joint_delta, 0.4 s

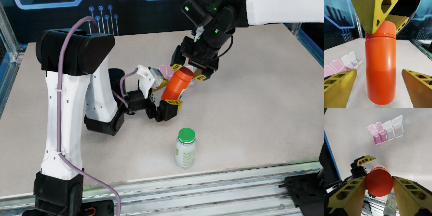R joints 41 100 81 -43 -4 58, 316 -12 143, 30 36 -88, -20 -88 -43, 51. L joints -24 122 32 83 51 6, 312 24 74, 26 -96 -9, -97 -26 -2, 93. Camera -294 136 620, 71 -9 -70, -14 -99 -1

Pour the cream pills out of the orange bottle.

R500502500500500500482 L501503495500504501501
